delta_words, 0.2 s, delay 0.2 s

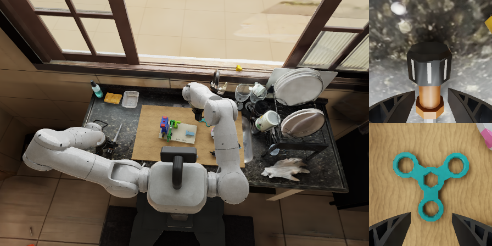R 106 1151 658, 22 97 -3, -6 -2 -100, 42. L -429 1168 461, 3 99 16, -98 0 19, 44. Camera 1209, 1 88 47, 100 -1 0

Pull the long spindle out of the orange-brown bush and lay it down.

R right 0 tipaway 0 open 1 L right 1 down 7 away 1 tipaway 0 open 1
